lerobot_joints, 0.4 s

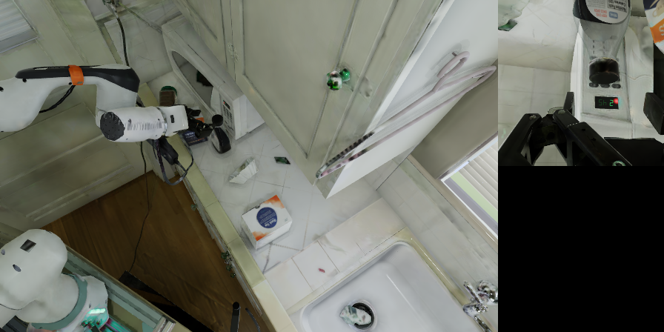R joints 80 60 -71 -128 132 160 -73, 627 -18 232, 71 -21 -67, 27 96 -1, 67. Camera 182 -440 1084, 39 23 -89, 50 -87 0
{"j1.pos": 80.1, "j2.pos": 59.6, "j3.pos": -71.0, "j4.pos": -128.0, "j5.pos": 132.3, "j6.pos": 160.4, "j7.pos": -72.5, "grip.pos": 80}

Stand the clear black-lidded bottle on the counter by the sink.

{"j1.pos": 80.3, "j2.pos": 58.1, "j3.pos": -70.6, "j4.pos": -129.1, "j5.pos": 130.5, "j6.pos": 159.2, "j7.pos": -72.3, "grip.pos": 79}
